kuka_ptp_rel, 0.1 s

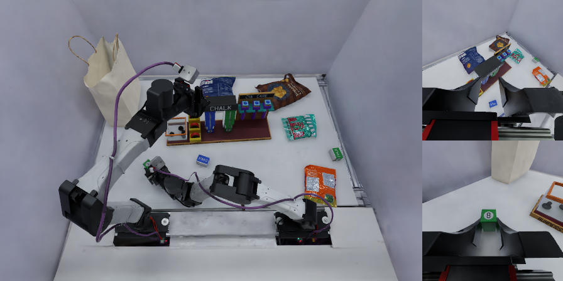R joints 77 153 91 62 32 -2, 227 304 34, 70 71 0, 71 -70 0, 32. L joints -29 73 69 -10 11 -6, 347 70 332, 73 -64 -26, -62 -77 15, 42. Camera -171 40 954, 49 0 -87, -1 -100 0

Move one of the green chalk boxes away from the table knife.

R: PTP_REL {A1 -0.04, A2 0.12, A3 -0.05, A4 -0.34, A5 -0.07, A6 0.12}
R: GRIP(17.9)
